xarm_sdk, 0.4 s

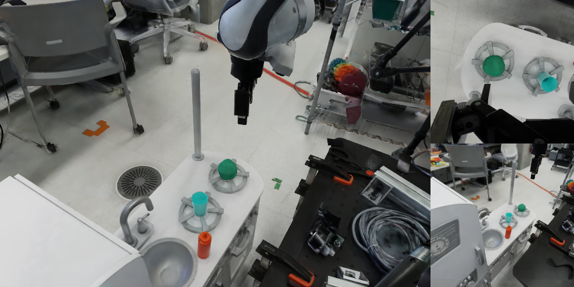R 556 -134 326, -4 0 -100, -36 93 1, 88. Camera 264 426 808, 41 -60 -68, -82 -57 0
arm.set_servo_cartesian([555.9, -134.5, 326.1, 179.2, -2.4, -158.6])
arm.set_gripper_position(850)

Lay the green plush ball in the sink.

arm.set_servo_cartesian([612.8, -160.7, 206.2, 179.8, -0.2, -156.7])
